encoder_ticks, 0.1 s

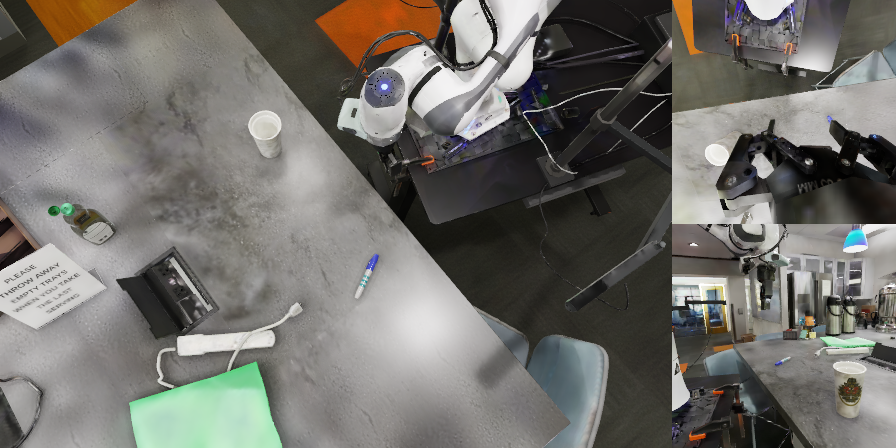R joints 8 -27 17 -143 6 111 11, 337 157 313, -11 -8 -99, -14 99 -7, 88. Camera 620 616 1429, -11 -28 -95, -94 33 1
2137,1745,2237,418,2112,3308,2172,88

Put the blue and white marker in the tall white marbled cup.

2140,1852,2271,498,2089,3307,2187,88
